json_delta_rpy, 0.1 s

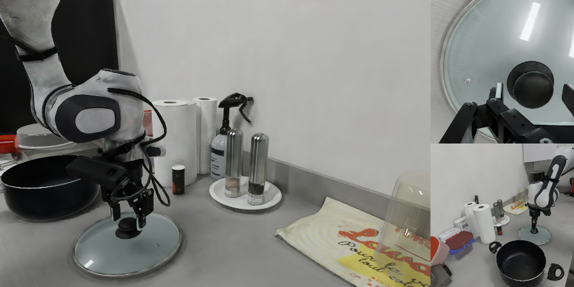R 532 -36 57, 0 1 -100, -30 95 1, 69. Camera 248 -587 441, 68 67 -30, 71 -71 3

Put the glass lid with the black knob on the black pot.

{"arm": {"position": {"x": -0.3, "y": 0.3, "z": 0.0}}}
